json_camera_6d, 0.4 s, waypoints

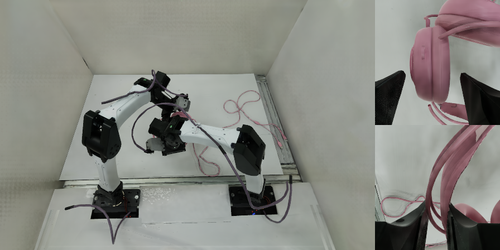R -39 105 814, -13 38 91, -23 -91 35, 20. L -48 -38 837, 67 45 60, -20 88 -43, 79. Camera 857, 0 -51 -86
{"right": {"position": [-0.039, 0.105, 0.814], "rotation": [-0.965, 0.163, -0.206, -0.228, -0.909, 0.348], "gripper": 0.020}, "left": {"position": [-0.048, -0.038, 0.837], "rotation": [0.716, -0.166, -0.678, -0.203, 0.880, -0.430], "gripper": 0.079}}

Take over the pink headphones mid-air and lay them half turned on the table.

{"right": {"position": [-0.039, 0.105, 0.814], "rotation": [-0.964, 0.164, -0.207, -0.230, -0.909, 0.348], "gripper": 0.000}, "left": {"position": [-0.042, -0.038, 0.844], "rotation": [0.715, -0.167, -0.678, -0.199, 0.882, -0.427], "gripper": 0.078}}
